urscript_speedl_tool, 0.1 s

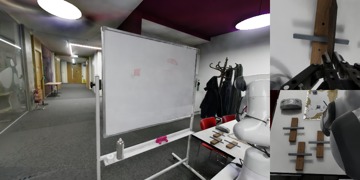R 1066 587 864, 2 100 -1, -57 2 82, 11. Camera 665, 1 13 99, 100 -4 0

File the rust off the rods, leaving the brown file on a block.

speedl(in_tool([0.051, 0.008, -0.009, -0.01, 0.01, -1.17]), a=5)
rq_move(255)
